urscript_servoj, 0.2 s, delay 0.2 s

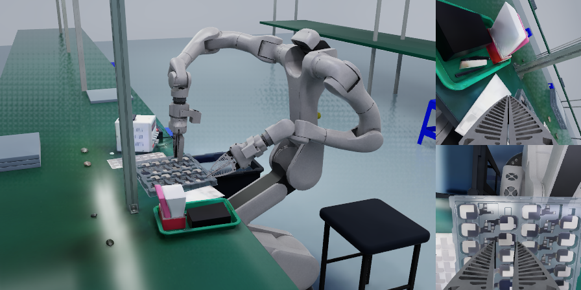R joints 22 -52 -122 -101 -20 42 57, 476 -205 72, 7 1 -100, -6 100 0, 38. L joints 128 2 17 -148 -62 14 43, 434 96 101, 86 -13 -50, 40 -45 80, 0. Camera 958 1625 811, -32 -88 -34, -94 34 0
servoj([0.3806, -0.9033, -2.1325, -1.7661, -0.3421, 0.7334, 1.0025]) # right
rq_move(175) # right
servoj([2.2322, 0.0293, 0.2939, -2.5855, -1.0852, 0.2425, 0.7550]) # left
rq_move(255) # left

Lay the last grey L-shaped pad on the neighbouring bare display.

servoj([0.4620, -0.9527, -2.1350, -1.8426, -0.2732, 0.7386, 1.0709]) # right
rq_move(174) # right
